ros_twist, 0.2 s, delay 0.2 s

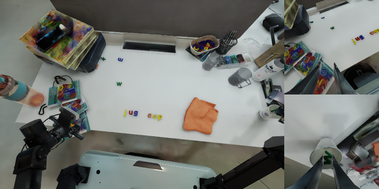R 372 -640 89, 9 -9 -99, 75 -65 13, 23. L 250 316 131, 70 -27 -66, -44 -89 -11, 32. Camera 157 11 739, 36 4 -93, 8 -100 -1

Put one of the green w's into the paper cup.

right_twist: {linear: {x: -0.001, y: 0.003, z: -0.008}, angular: {x: 0.01, y: 0.01, z: 0.00}}
right_gripper: {position: 0.038}
left_twist: {linear: {x: 0.000, y: 0.000, z: 0.000}, angular: {x: 0.00, y: 0.00, z: 0.00}}
left_gripper: {position: 0.031}
